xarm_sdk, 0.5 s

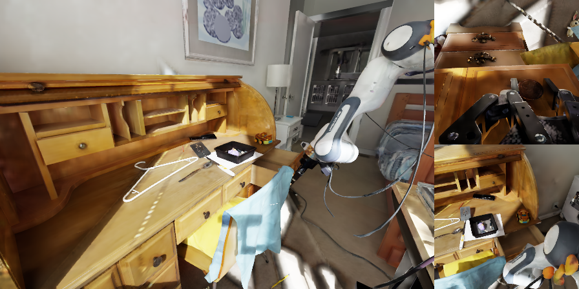R 504 -265 -109, 40 2 -91, 10 99 6, 32. Camera 387 637 404, 52 -78 -35, -84 -55 -2
arm.set_servo_cartesian([503.8, -265.0, -108.7, 176.2, 23.6, 173.0])
arm.set_gripper_position(320)

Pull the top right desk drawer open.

arm.set_servo_cartesian([455.9, -259.0, -111.5, 175.6, 20.1, 172.3])
arm.set_gripper_position(3)
